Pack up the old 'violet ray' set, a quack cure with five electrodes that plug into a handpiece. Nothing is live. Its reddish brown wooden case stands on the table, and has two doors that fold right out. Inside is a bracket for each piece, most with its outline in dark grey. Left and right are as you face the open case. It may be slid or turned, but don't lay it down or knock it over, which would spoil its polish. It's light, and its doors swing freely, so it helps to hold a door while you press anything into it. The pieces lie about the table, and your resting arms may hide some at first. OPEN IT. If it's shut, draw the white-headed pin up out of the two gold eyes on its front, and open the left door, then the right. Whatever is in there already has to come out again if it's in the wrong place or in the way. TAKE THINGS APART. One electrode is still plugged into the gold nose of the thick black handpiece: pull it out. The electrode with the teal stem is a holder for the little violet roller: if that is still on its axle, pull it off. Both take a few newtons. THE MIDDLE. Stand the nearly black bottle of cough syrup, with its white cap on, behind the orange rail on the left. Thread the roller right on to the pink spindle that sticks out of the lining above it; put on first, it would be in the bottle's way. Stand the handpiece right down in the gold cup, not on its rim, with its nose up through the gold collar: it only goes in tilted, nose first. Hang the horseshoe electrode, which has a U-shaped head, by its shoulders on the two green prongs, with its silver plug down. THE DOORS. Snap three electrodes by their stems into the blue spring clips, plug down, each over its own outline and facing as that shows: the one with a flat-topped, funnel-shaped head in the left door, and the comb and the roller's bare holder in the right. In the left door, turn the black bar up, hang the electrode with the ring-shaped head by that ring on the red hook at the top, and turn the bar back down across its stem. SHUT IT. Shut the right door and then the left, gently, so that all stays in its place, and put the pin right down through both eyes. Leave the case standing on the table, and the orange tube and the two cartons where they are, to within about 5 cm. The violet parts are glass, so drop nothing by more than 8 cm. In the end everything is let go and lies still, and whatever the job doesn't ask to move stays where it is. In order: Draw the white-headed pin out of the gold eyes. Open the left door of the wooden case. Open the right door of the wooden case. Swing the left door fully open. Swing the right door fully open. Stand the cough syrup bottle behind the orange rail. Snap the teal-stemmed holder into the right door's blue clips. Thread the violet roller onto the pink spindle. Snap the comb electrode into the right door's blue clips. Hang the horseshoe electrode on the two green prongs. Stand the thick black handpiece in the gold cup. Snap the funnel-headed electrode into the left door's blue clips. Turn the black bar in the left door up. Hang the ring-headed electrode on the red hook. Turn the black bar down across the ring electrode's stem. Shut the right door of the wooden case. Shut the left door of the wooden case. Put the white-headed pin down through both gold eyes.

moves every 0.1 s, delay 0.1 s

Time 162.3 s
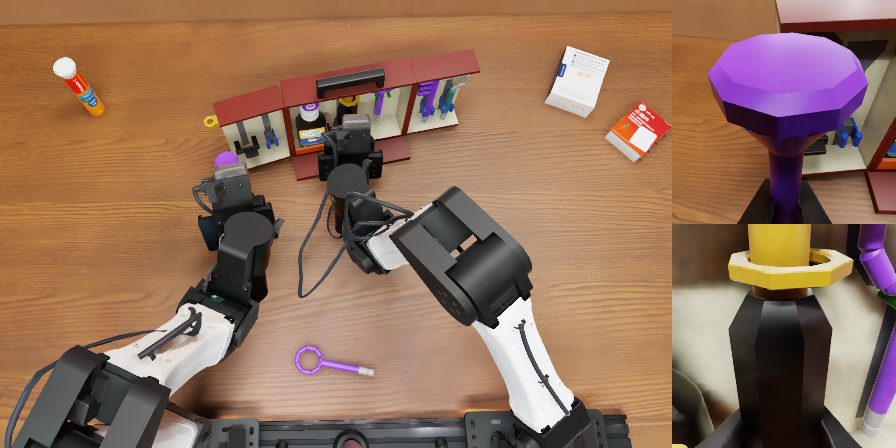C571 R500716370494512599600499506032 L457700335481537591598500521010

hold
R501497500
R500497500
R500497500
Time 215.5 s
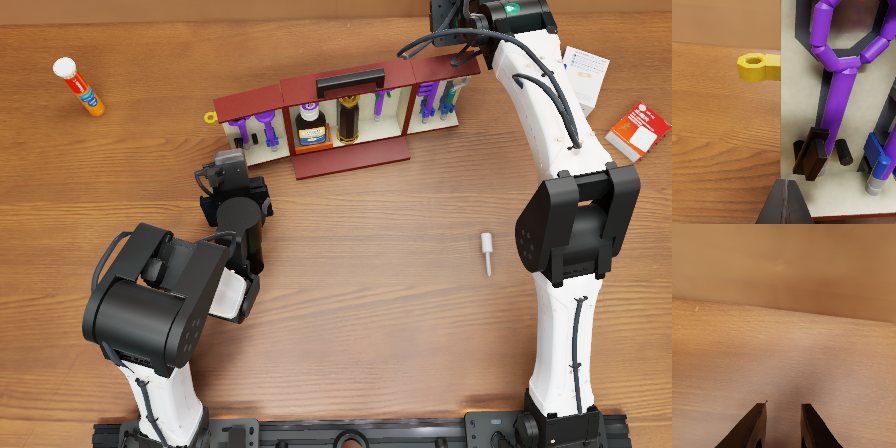C571 R540687401490573568599499516020 L453713349481528594598499520000

R499486502503499501500
R500489501
R500493499
R500496499
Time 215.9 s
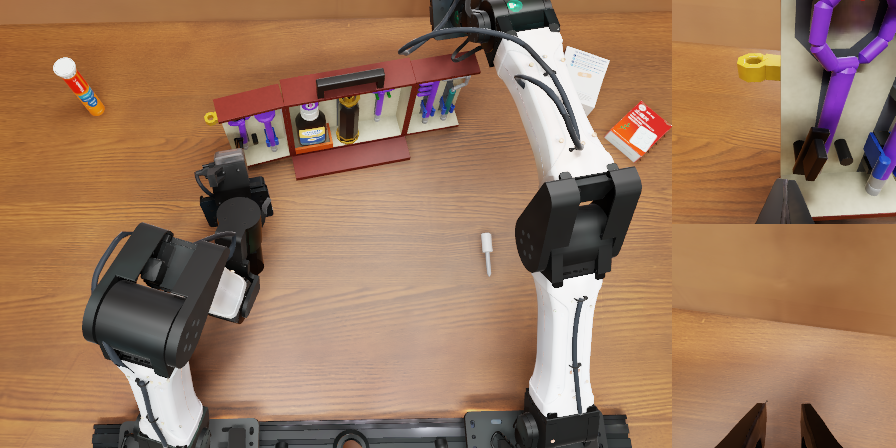C571 R539685402488571569599499517020 L453713349481528594598499520000

R501496499
R501496499
R501496499
R501496499
R501498499
hold
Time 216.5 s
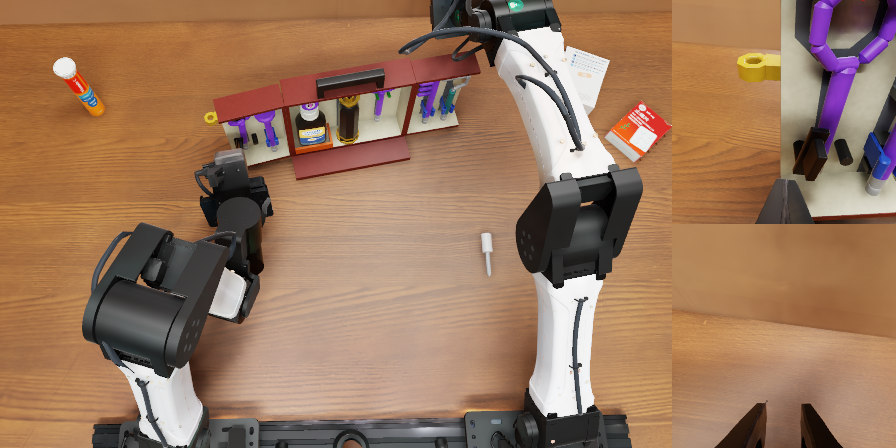C571 R539683401488570570599500517020 L453713349481528594598499520000

hold
R501502500
R501503500
R501502500
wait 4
L497500502501497499500
L494499505501494498500
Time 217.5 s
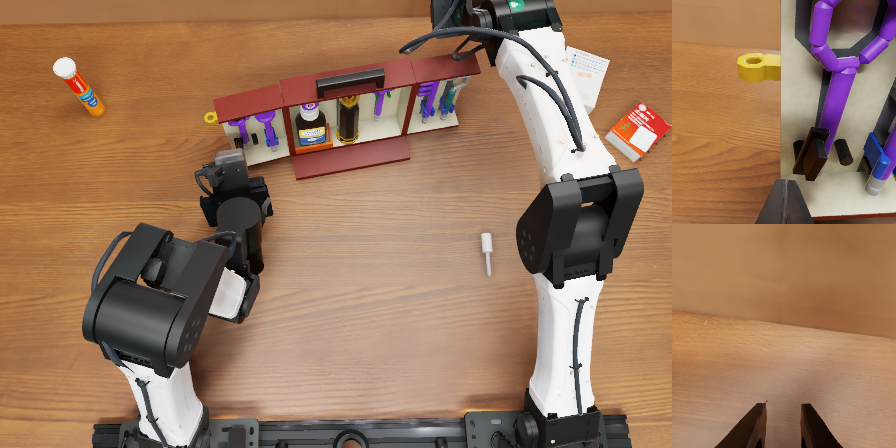C571 R539683401488571570599500517020 L453713349481528594598499520000

L494499508501493499500
L493498509501492500500
L495500508500493500500
L497501507499495500500
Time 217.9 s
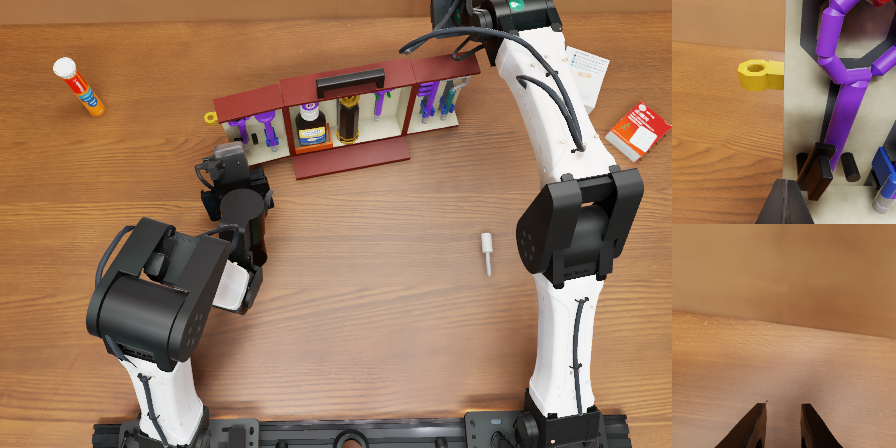C571 R539683401488571570599500517020 L452713352476528593597500525000

L498499505500497500500
L499497504
L499498501
hold
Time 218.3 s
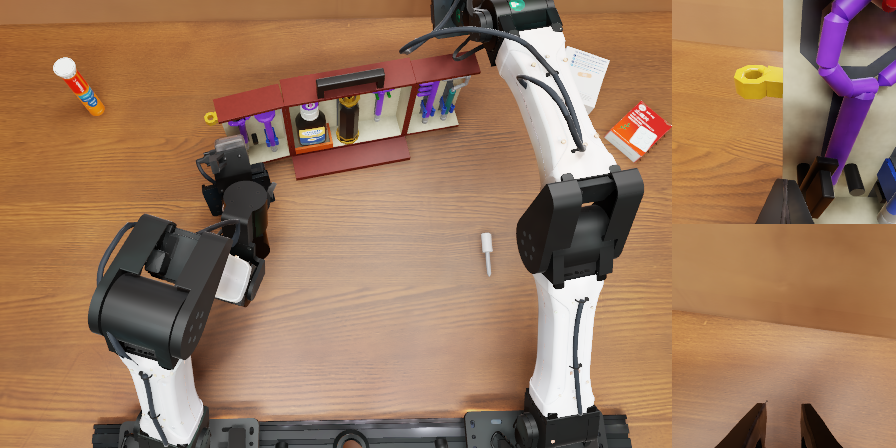C571 R539683401488571570599500517020 L452713354475529592596500526000

hold
hold
hold
hold
hold
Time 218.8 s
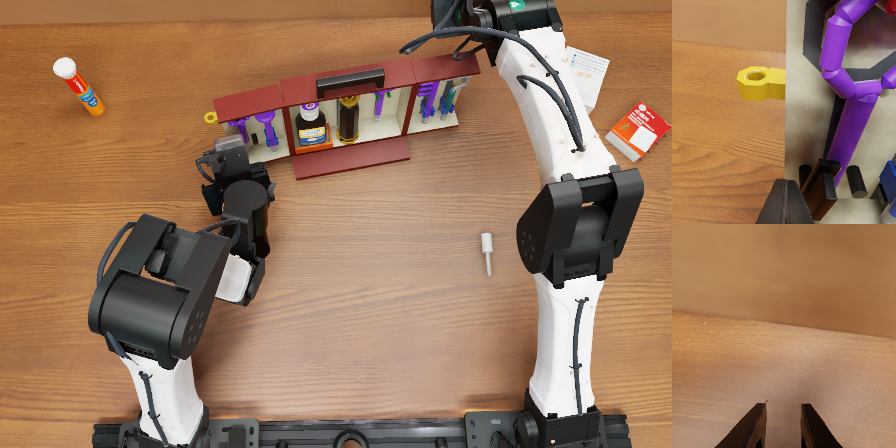C571 R539683401488571570599500517020 L452713354474529592596500527000

hold
hold
hold
hold
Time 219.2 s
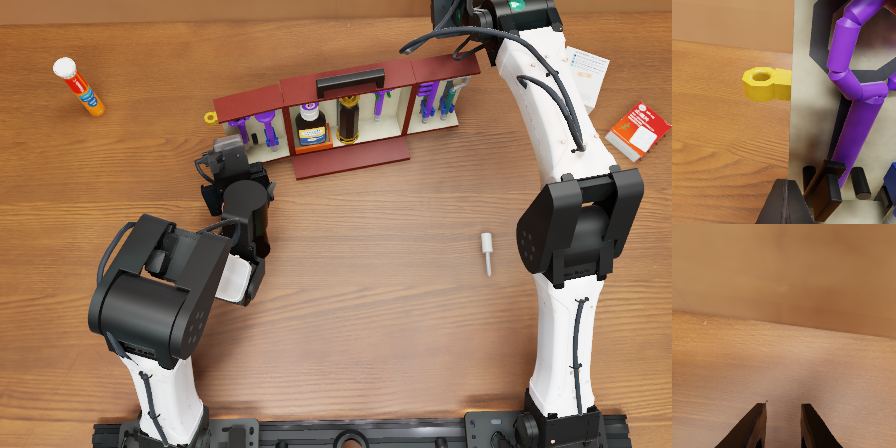C571 R539683401488571570599500517020 L452713354473528592596500528000

L504500502
L507500503501501499500
L508493504502500499500
L511488504503501499500
L511493504502501499500
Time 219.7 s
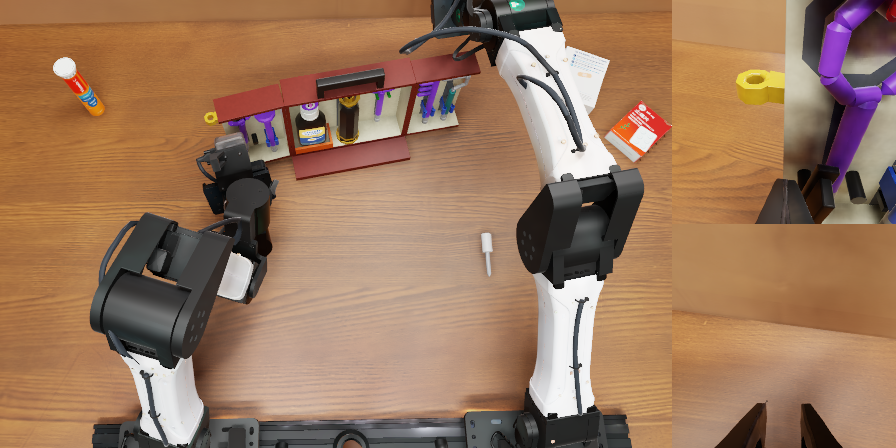C571 R539683401488571570599500517020 L453713355473528592596499528000

L510498503501500500500
L510500502
L512502502
L514502503
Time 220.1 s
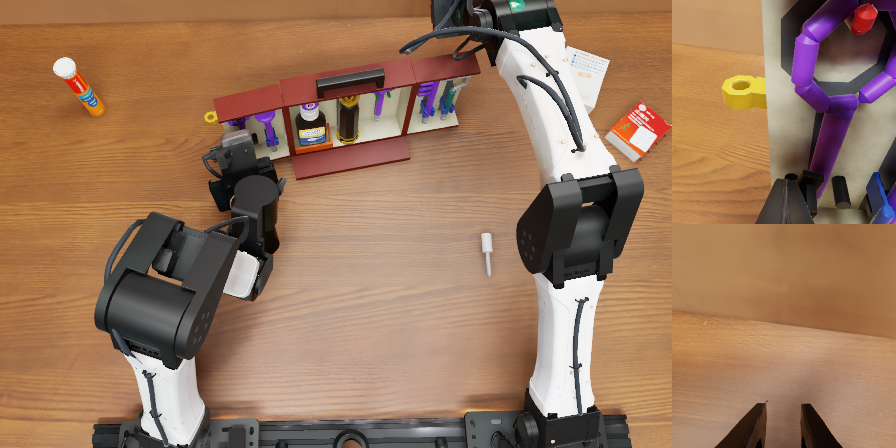C571 R539683401488571570599500517020 L455712356471527592595500530000

L514502504501502499500
L514503504501502498500
L513505503501503498500
L511507502
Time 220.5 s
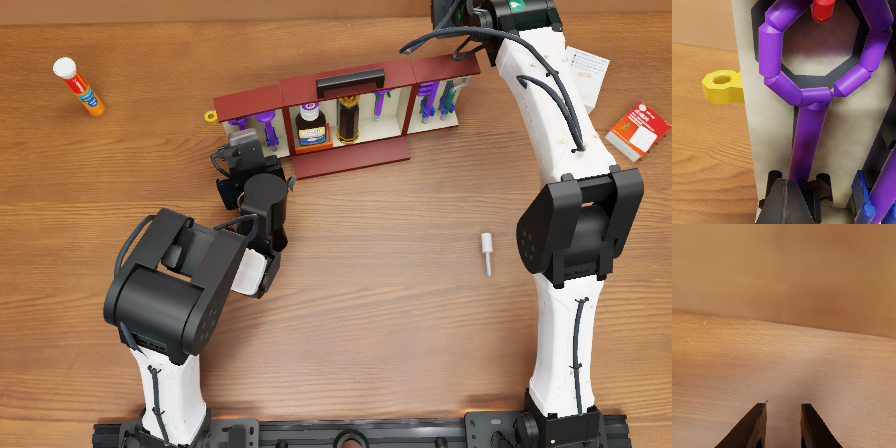C571 R539683401488571570599500517020 L457713357471527592595499530000

L509508501500502500500
L508509500
L507506500
L506504500
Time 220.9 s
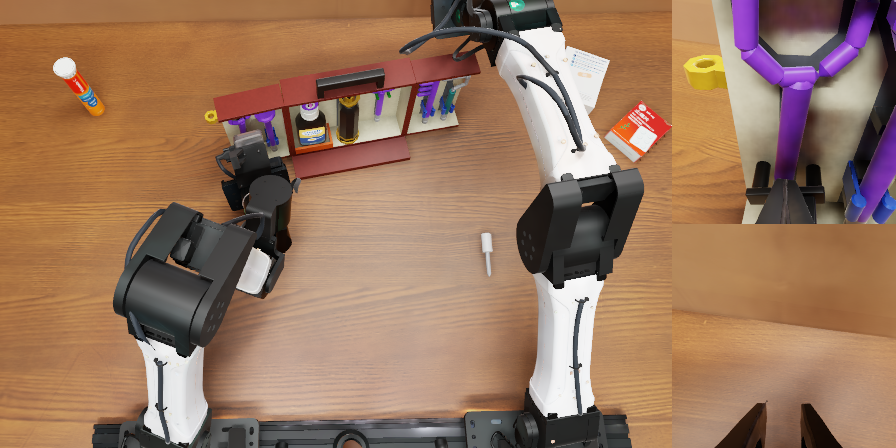C571 R539683401488571570599500517020 L459715357472527592596499530000

L505502500
L504501500
L504501499
L504501499
L504501499
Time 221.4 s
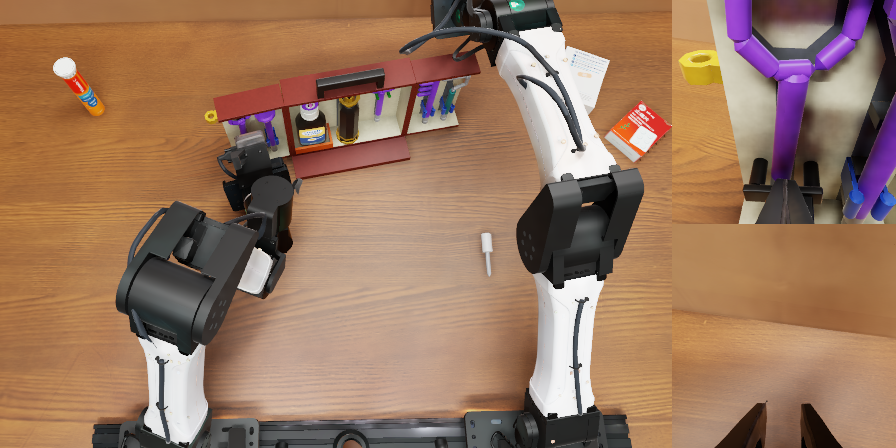C571 R539683401488571570599500517020 L459716357472527592596499529000

L502501500
hold
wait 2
L499499494497501501500
L497497489496501501500
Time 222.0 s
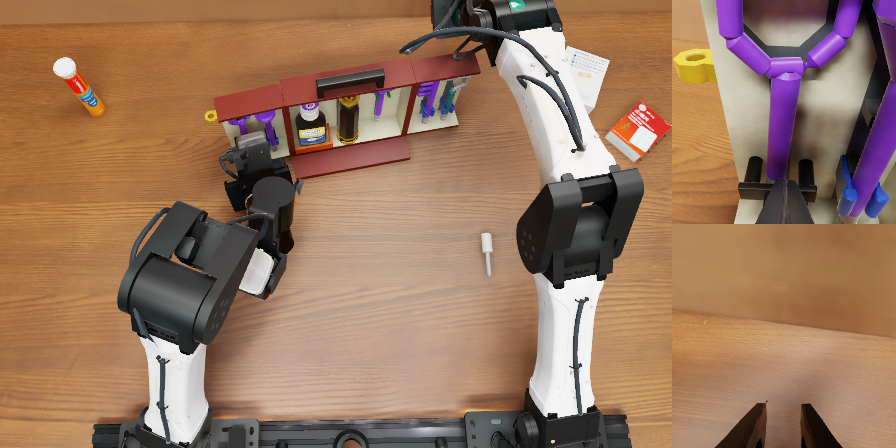C571 R539683401488571570599500517020 L460716357472527592596499529000

L497492489497501501500
L497490490
L499487494
L500484495
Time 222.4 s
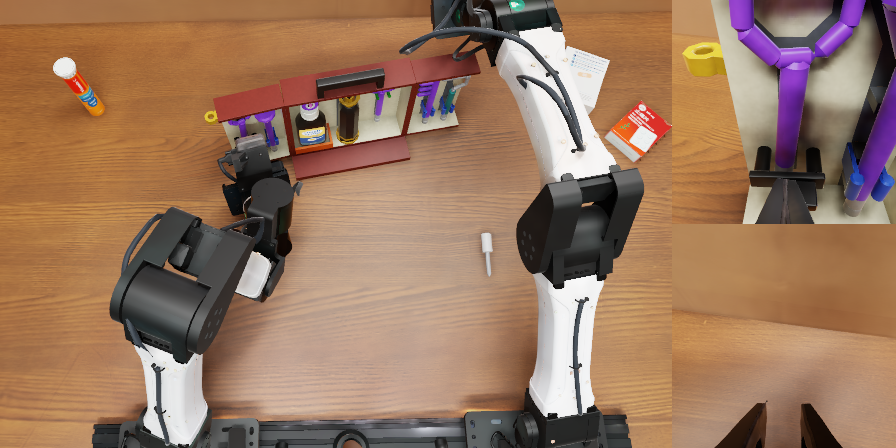C571 R539683401488571570599500517020 L459715355472530591596501529000

L503484484
L507485473503500499500
L508489471
L505491474502498499500
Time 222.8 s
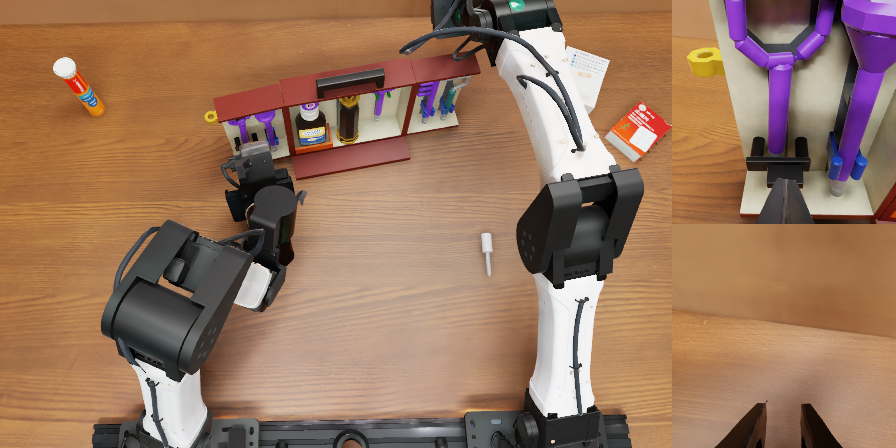C571 R539683401488571570599500517020 L463713349476530592597501525000

L500490483503496499500
L499489489503496498500
L496490493503496499500
L494491494503496499500
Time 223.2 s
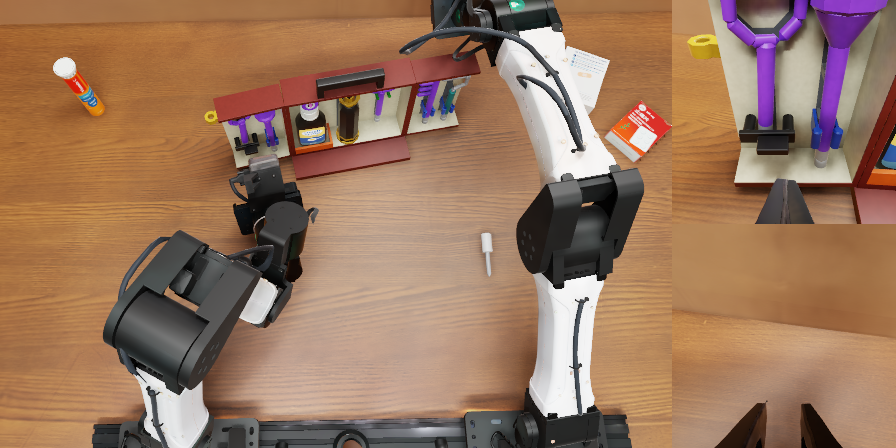C571 R539683401488571570599500517020 L465713346476530592597501525000

L494491495502497499500
L494492496502497499500
L494492496502497499500
L494492496502497499500
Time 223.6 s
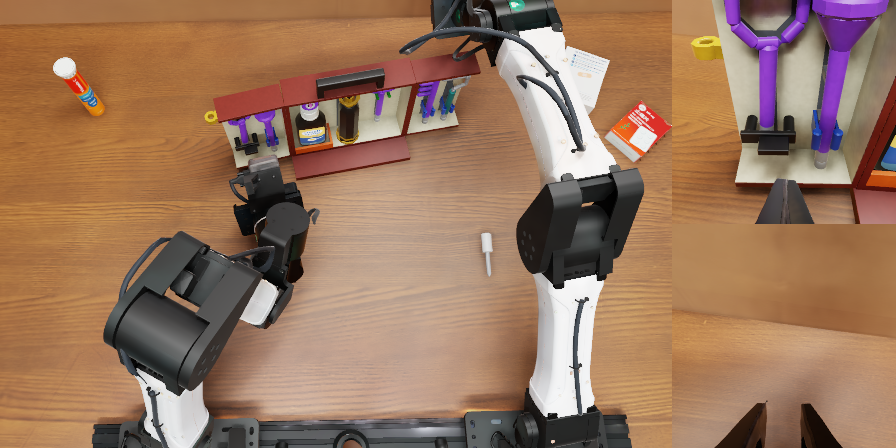C571 R539683401488571570599500517020 L465712345475529592597500526000

L496493497
L497496498
L499499498
hold
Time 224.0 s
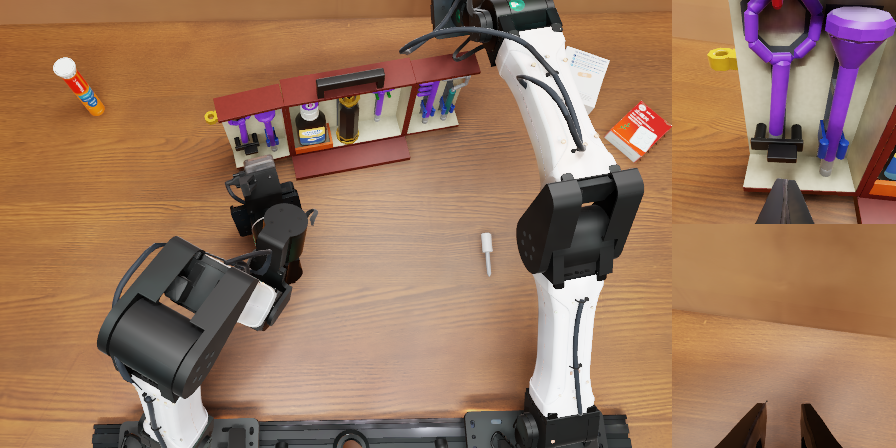C571 R539683401488571570599500517020 L464711345473528592596499528000

hold
hold
hold
R498512498498501500480 L495483492494503500500
